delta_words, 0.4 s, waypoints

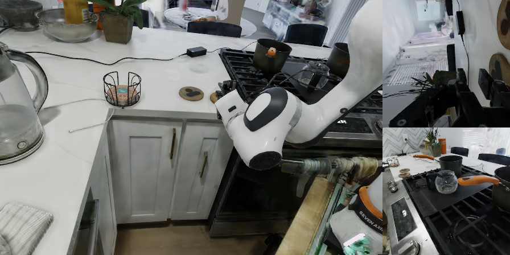R 148 359 670, -17 7 98, -7 99 -8, 20. Camera 461, 9 62 78, 99 -14 0

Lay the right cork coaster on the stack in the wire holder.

R right 7 away 23 tipnear 9 cw 13 tipleft 15 open 16
